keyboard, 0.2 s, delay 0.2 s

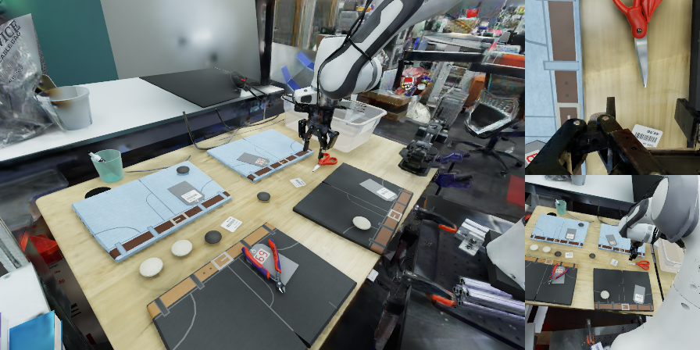R 200 402 748, 0 100 -1, 69 -1 -72, 58. Camera 481, 4 56 83, 100 -7 0

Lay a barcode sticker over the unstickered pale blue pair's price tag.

> a5 r1 s5 e2 x1
